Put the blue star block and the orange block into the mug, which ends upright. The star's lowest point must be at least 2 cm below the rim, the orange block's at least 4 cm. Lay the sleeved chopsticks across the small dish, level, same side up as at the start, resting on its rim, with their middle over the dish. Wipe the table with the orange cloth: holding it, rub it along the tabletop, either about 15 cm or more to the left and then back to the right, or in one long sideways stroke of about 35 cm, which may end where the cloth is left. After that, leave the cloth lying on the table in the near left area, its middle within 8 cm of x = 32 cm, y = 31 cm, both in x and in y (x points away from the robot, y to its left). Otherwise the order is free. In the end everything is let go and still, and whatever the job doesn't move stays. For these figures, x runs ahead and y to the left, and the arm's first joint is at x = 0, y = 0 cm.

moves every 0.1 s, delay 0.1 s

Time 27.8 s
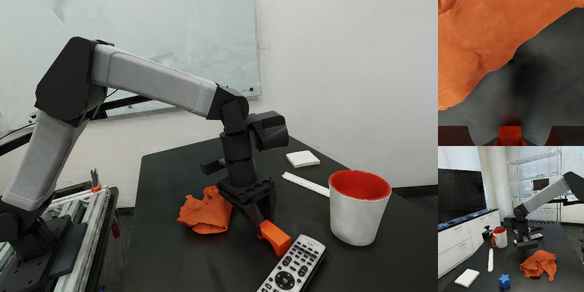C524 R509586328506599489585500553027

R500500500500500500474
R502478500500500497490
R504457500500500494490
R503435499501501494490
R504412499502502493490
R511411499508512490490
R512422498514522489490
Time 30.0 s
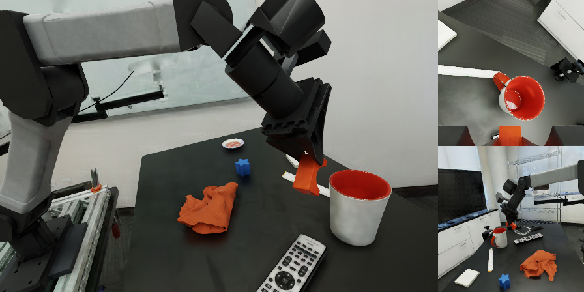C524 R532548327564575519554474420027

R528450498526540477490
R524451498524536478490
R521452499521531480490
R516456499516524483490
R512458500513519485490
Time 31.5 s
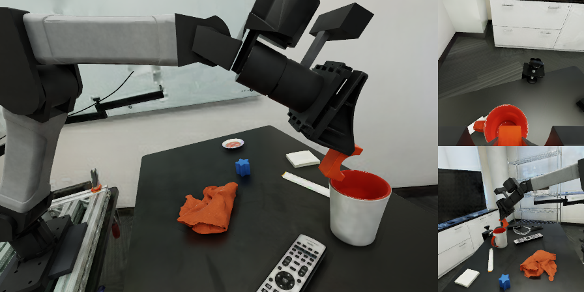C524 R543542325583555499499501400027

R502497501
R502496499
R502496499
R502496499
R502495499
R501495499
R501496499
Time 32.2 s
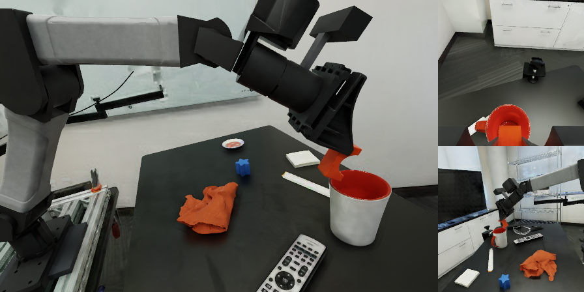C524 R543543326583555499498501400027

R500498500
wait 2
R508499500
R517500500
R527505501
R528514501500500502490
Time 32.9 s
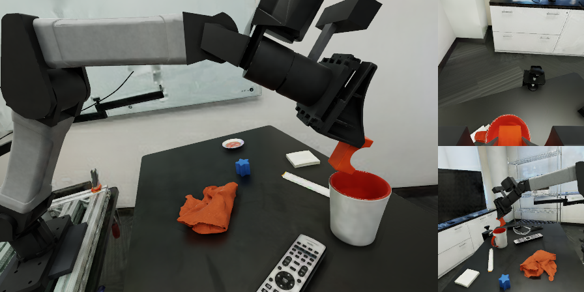C524 R549539325586551499498501400027

R517531502500500507490
R505544502500500512490
R495551502500500515490
R492550503500500514490
R491545503500500513490
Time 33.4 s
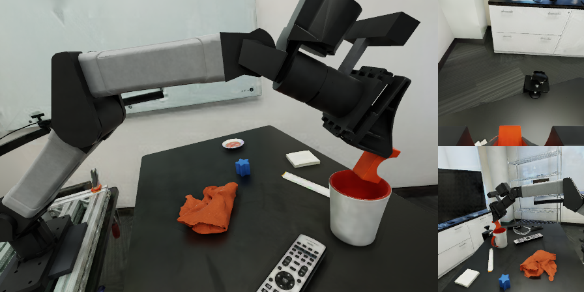C524 R557547325585553498498501400027

R492539503500499511490
R492533503500499510490
R493529503500499509490
R493524503500499507490
R494520503500499506490
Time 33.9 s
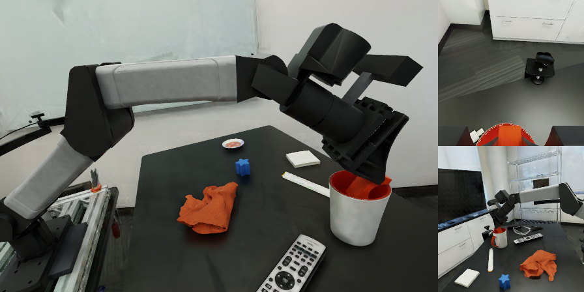C524 R557558325580561498497501400027

R494517503500499505490
R494520503500499505490
R495523503500499506490
R495526503500499506490
R495527503500499506490
R495524502500500505490
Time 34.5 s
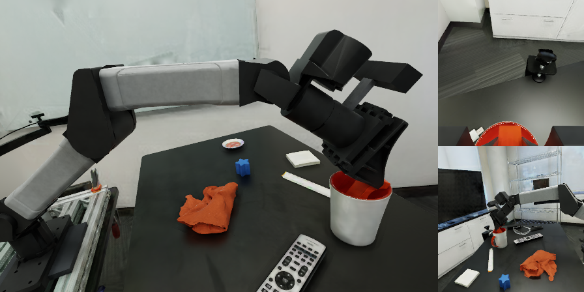C524 R556560325579561499498501400027

R495522501500500505490
R495522501500500505490
R494521501500500505490
R495521501500500505490
R494521501500500505490
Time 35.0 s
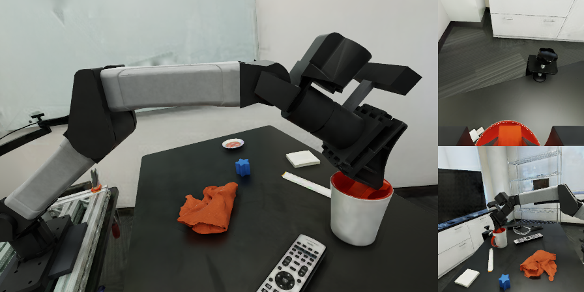C524 R557561326579562499498501400027

R495518501500500505490
R496512500500500503490
R498504500
R499497501
R499496500
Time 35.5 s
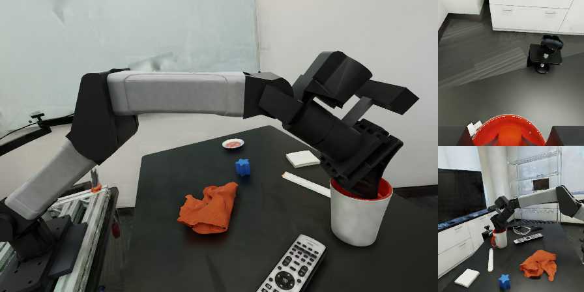C524 R555567326576565499498501400027

R499496500
R499496500
R499496500
R499496500
R499496500
R499496500
R499496500
R499496500500500500514
R499496500500500500511
R499496500500500500510
R499497500
R499497500
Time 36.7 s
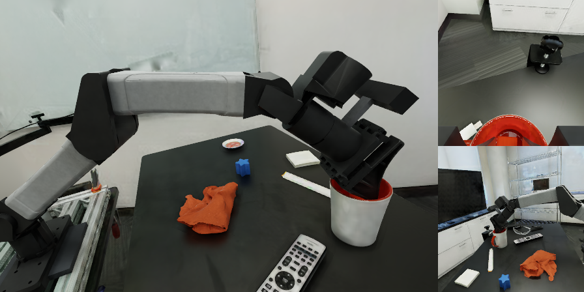C524 R555567326576565499498501400035

R499497500
R497471500500500496500
R496445500500500493500
R491429500500500491500
R491417500500500488500
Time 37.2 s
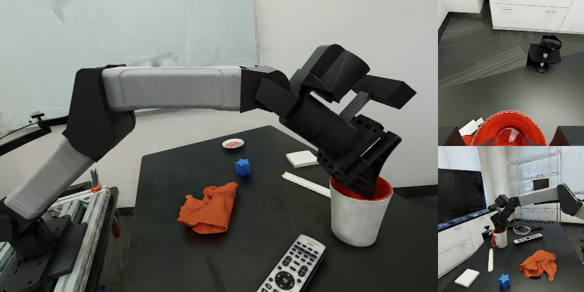C524 R553563326576566499498501400035

R489420503500500488500
R485432505500499490500
R478466517500498497500
R474495529499496504500
R467521548499493509507
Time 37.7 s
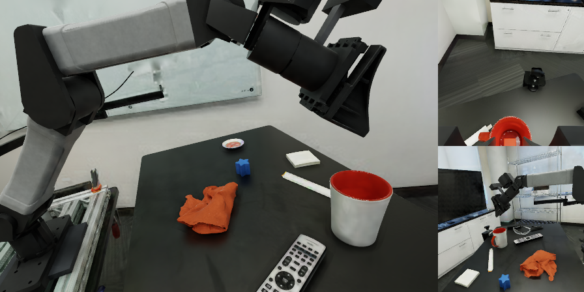C524 R547536327583556499499501400035

R463531561499491510507
R456532566499491511509
R459523566499491508500
R462515563499492505507
R461514561499493505500
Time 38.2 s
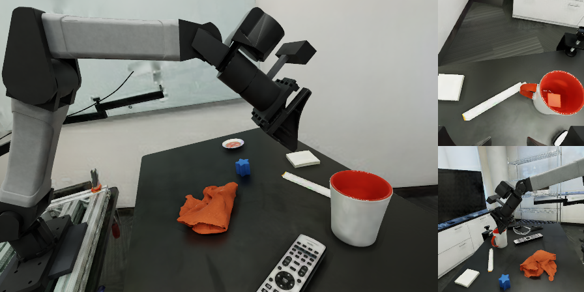C524 R527551352568573509513500401047

R460517561500493506507
R460521562500493507500
R460529558499494510506
R461535553498495511500
R469536541498497511505
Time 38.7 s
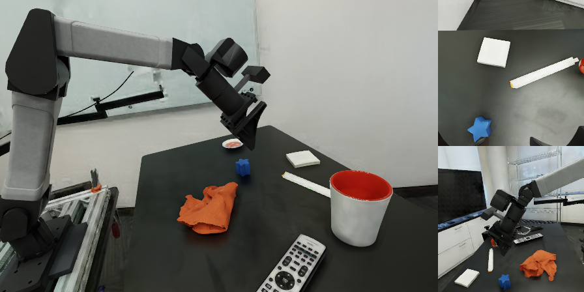C524 R508560378557581516527501404055

R476540530497498511500
R486537517497500509500
R492532509497501507500
R498523503497502504500
R501517501498501502500
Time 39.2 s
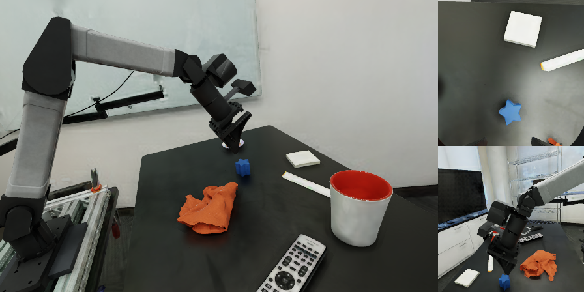C524 R499567389548586517531502405059

R502516501
R502516502
R502516502
R502516502
R502515502
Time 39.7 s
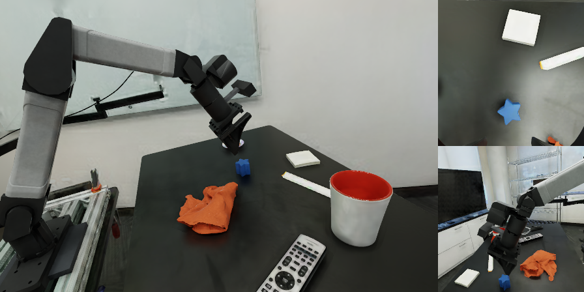C524 R499568389547587516530502405059

R502510502
R503504502
R504498502
R504497502
R502498501
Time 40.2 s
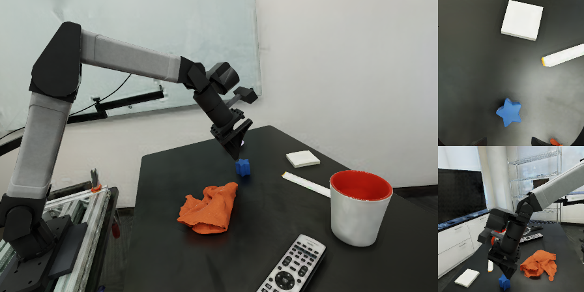C524 R499571389546588515530501405059

R501498501
hold
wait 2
R506502502
R512506504
R519514506500501500500
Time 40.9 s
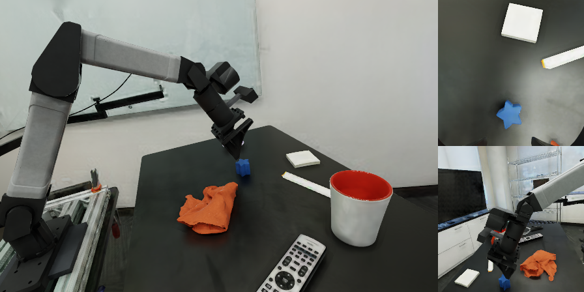C524 R500572389547587515530501405059

R523520507
R518520504
R514517502
R510510501
R509507502
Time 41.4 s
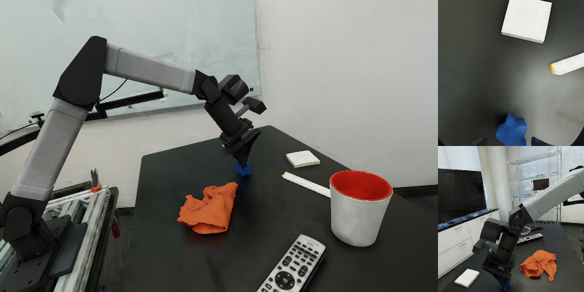C524 R504580392545588515530500405059

R507507501
R505509499
R503510497
R501509496
R500508496
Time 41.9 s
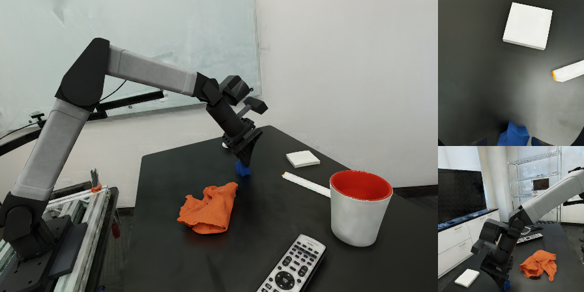C524 R506581393547587516530501405059

R500506496
R500506497
R500506497
R500505497
R500504497
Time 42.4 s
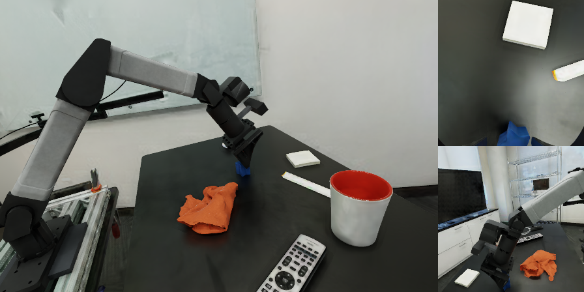C524 R506582393547587516530501405059

R500502497
R501501497
R501500498
hold
hold
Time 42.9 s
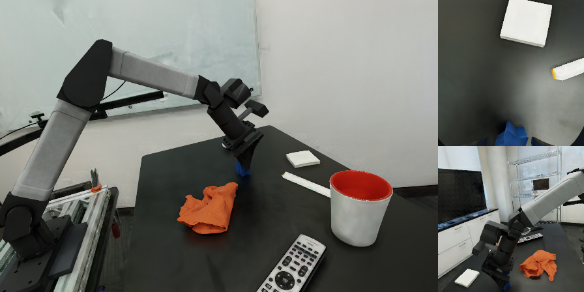C524 R506583392547587515529501404059

hold
hold
R500500500500500500460
R500500500500500500460
R500500500500500500460
R499500500500500500462
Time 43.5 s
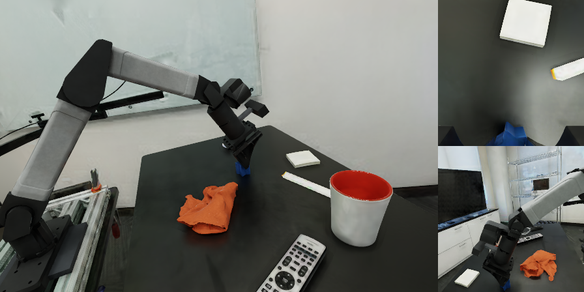C524 R506583392547587515529501404039

R499500500500500500462
R499500500500500500462
R499478500501500498490
R499456501503500495490
R495437499503500495490
R491418497503500495490
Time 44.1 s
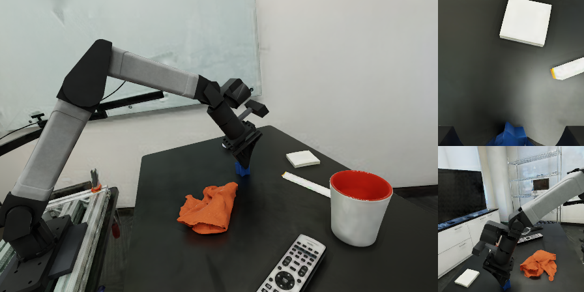C524 R505582392546587515529501404039

R497411491504501493490
R503414485504502491490
R513432467503505489490
R520451450502507490490
R529461435501508488490
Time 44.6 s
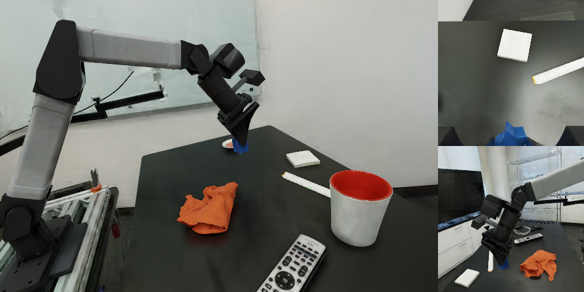C524 R507560387552584516526502403039

R534464428501509486490
R537461430501508484490
R541455435502507481490
R543456438502506480490
R544460439502505481490
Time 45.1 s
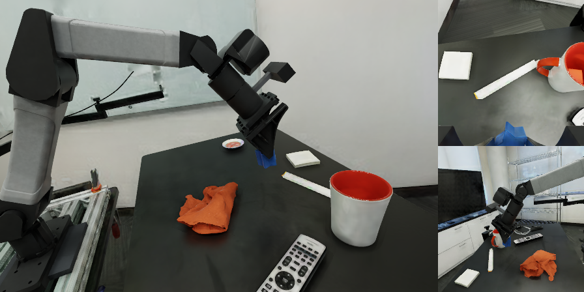C524 R520557356562579505509499400039

R544466442502505482490
R545472446502504484490
R541477459501502485490
R533482470501501488490
R523483483501499491490
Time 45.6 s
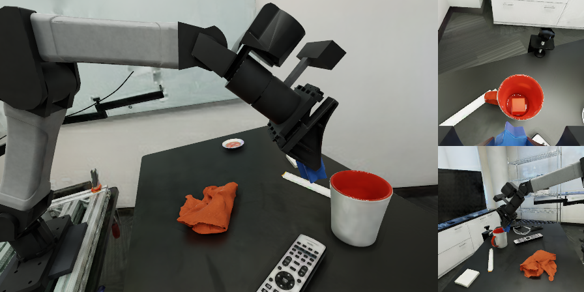C524 R534552330573568497497500400039

R519480490501498492490
R515478498500497492490
R511479503500497493490
R508483502500498494490
R507484502500498495490
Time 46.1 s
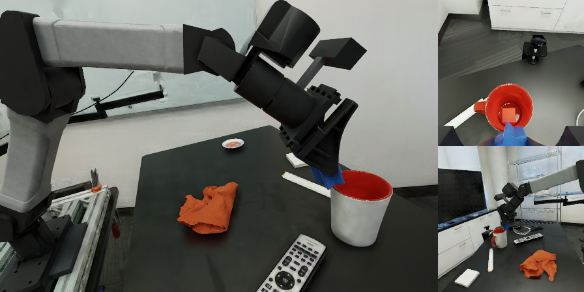C524 R538551326575566497496500400039

R507484502500498495490
R507484502500498495490
R506485502500498496490
R505488501500499496490
R503493501
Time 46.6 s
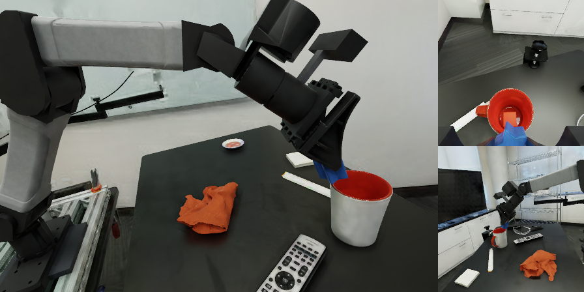C524 R539548327577563498497501400039

hold
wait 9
R508501499
R518502498
R531505497500500499490
R538513496
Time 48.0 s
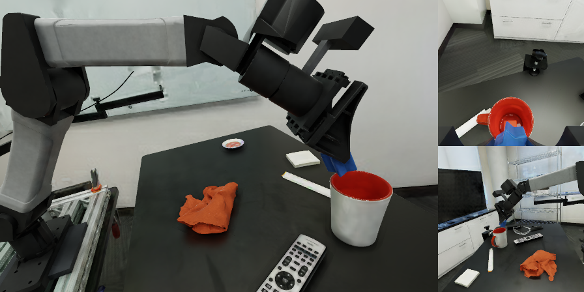C524 R544545327580560499498501400039

R525531497500500505490
R511545497500500511490
R496550497500500514490
R495546497500500512490
R494536498500500510490
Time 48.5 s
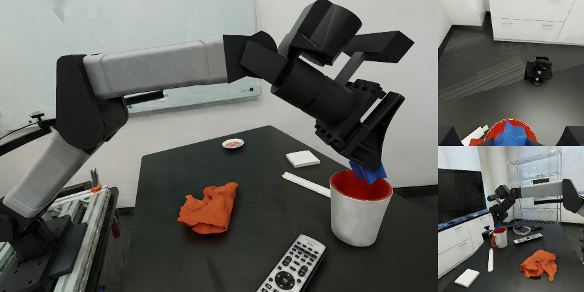C524 R554552326579561499498501400039

R496528497500500507490
R497526497500500506490
R497524497500501506490
R497522497500501505490
R497522497500501505490
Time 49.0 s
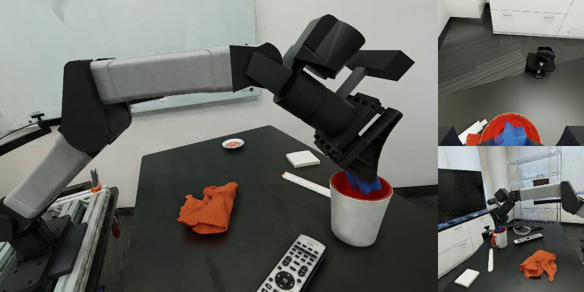C524 R553556326577564499498500400039

R497521498500500505490
R498520497500500505490
R498519497500501505490
R498517497500501504490
R498509498
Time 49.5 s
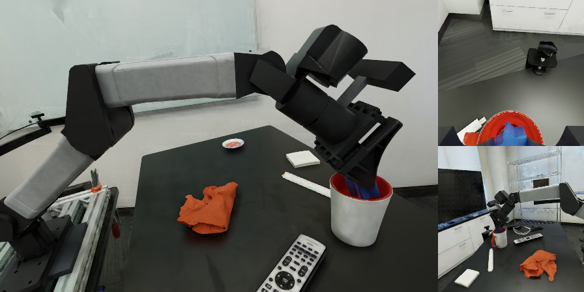C524 R553561326575567499498500400039

R499498498
R500495499
R500495499
R500495500
R500495500
R500495501
R500495501
R500495501
R500495501
R500495501
R500496501500499499514
R500496501500499499511
R500496500500500500511
